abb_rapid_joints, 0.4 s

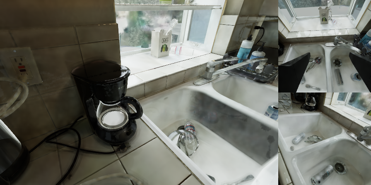R joints -9 84 75 -27 -5 -3, 436 -51 399, 81 -3 -58, -5 -100 -2, 86. Camera 332 633 411, 71 -46 -54, -55 -84 0
MoveAbsJ [-8.8,83.9,75.0,-26.5,-5.3,-2.6], vmax, fine, tool0;
g_MoveTo 86.0;

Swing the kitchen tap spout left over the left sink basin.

MoveAbsJ [-19.0,103.3,75.0,-3.1,-11.4,-5.0], vmax, fine, tool0;
